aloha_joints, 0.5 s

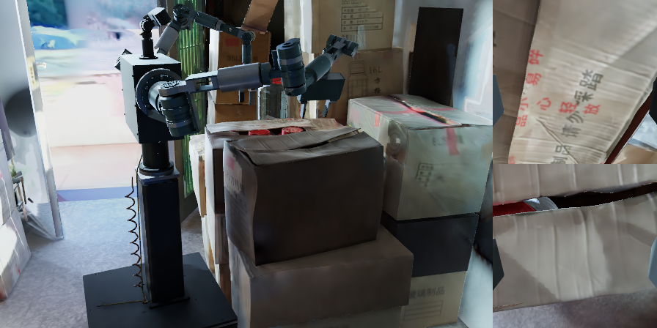R joints 12 56 5 -68 112 90 -45, 538 -256 1078, 4 38 -93, 99 -13 -1, 79. L joints -51 71 55 -86 37 -71 -43, 481 255 1028, -1 1 -100, -16 99 1, 79. Camera -295 -1652 1468, 35 87 -34, 93 -38 0
[-0.884, 1.247, 0.958, -1.507, 0.649, -1.244, -0.747, 0.99, 0.215, 0.984, 0.090, -1.180, 1.947, 1.568, -0.789, 0.99]

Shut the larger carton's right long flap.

done
